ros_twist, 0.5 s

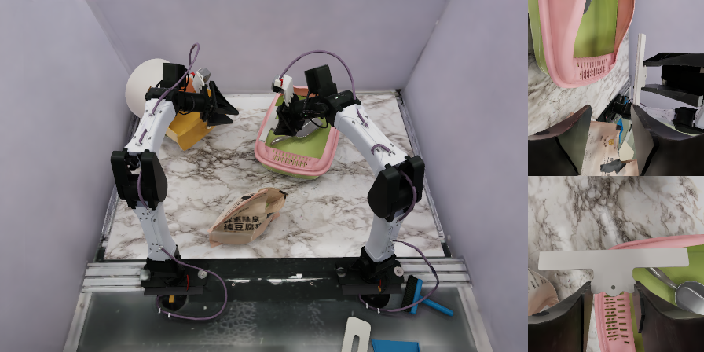R 400 -31 242, 26 79 -55, 93 -35 -7, 44. L 439 120 251, 26 -87 -42, -5 -45 89, 47. Camera -175 10 951, 49 1 -87, -1 -100 -2

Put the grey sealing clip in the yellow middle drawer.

right_twist: {linear: {x: 0.044, y: 0.076, z: -0.027}, angular: {x: 0.08, y: -0.01, z: 0.14}}
right_gripper: {position: 0.000}
left_twist: {linear: {x: 0.000, y: -0.001, z: 0.000}, angular: {x: -0.01, y: 0.01, z: 0.01}}
left_gripper: {position: 0.047}
